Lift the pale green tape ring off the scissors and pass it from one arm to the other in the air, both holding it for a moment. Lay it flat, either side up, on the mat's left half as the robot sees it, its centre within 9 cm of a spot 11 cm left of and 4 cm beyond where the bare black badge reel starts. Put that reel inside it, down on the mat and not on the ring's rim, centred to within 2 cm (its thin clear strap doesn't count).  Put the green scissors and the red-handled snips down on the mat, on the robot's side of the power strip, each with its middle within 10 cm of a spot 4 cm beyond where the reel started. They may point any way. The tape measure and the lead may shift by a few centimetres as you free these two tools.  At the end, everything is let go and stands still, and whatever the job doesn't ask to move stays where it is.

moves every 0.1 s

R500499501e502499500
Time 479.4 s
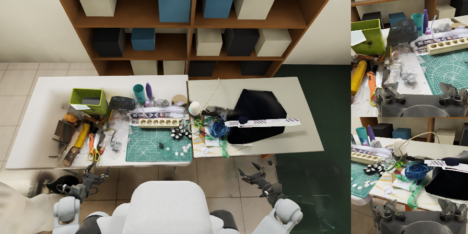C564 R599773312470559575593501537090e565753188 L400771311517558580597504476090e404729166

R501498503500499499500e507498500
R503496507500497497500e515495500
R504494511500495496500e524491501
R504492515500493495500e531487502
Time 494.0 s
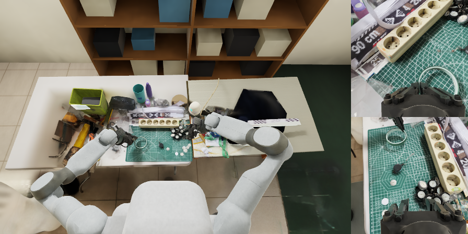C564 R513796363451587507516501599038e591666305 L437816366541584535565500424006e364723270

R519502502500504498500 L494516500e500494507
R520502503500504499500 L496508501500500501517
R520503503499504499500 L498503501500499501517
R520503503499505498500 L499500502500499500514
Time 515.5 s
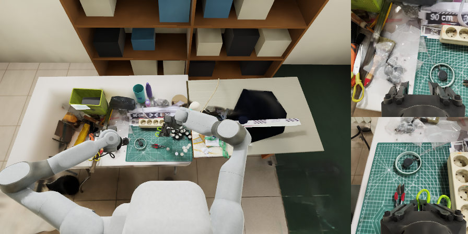C564 R471807364451587492492504600006e561684321 L421784347495595531599501514044e355686274

R478514495
R480526498
R477532496
R483520496
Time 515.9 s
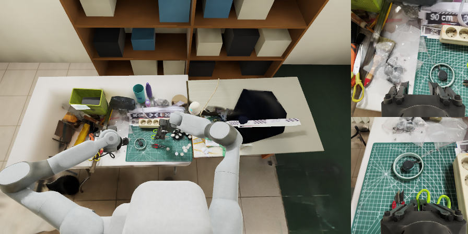C564 R464816363451587492492505600006e555691322 L421784347495595531599501514044e355686274

R491513498e496518499
R496513501e500518498
R498510500499501500514
R499504499499501500513
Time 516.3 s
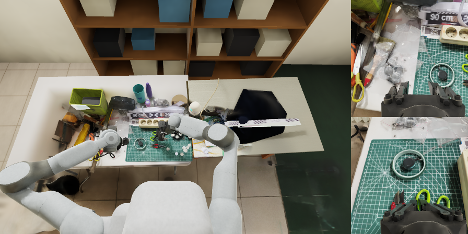C564 R463820363451587492492505600011e554696321 L421784347495595531599501514044e355686274

R497499501500500500510
R498499500
hold
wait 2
R505481500
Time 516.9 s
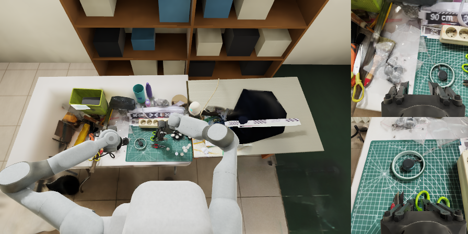C564 R463819362451587491492505600017e555695321 L421784347495595531599501514044e355686274

R510463500
R517453501
R522454498
R526457495
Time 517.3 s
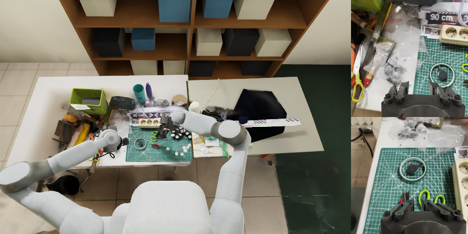C564 R469803361451587491492505599017e564683320 L421784347495595531599501514044e355686274

R527458494
R528459493
R528459493
R518475497
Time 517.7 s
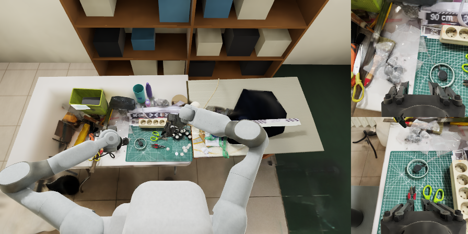C564 R479787358451587491492505600017e575672315 L421784347495595531599501514044e355686274

R508491501
R503501499
R502501499
hold
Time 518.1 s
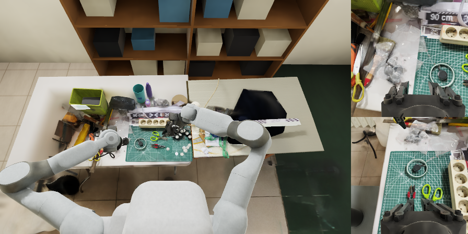C564 R480786358451587492492505600017e577671314 L421784347495595531599501514044e355686274

hold
hold
hold
hold
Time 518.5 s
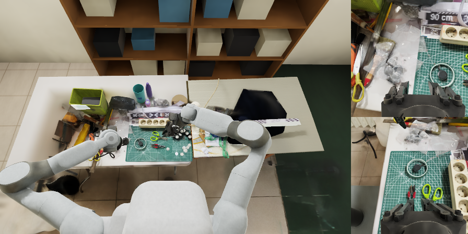C564 R480786358451587492492505600017e577671314 L421784347495595531599501514044e355686274

hold
hold
hold
hold
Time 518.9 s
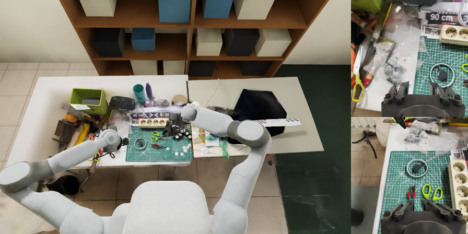C564 R480786358451587492492505600017e577671314 L421784347495595531599501514044e355686274

hold
hold
hold
hold
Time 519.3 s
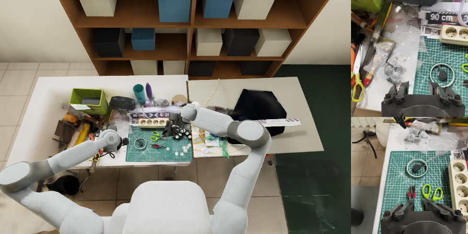C564 R480786358451587492492505600017e577671314 L421784347495595531599501514044e355686274

done
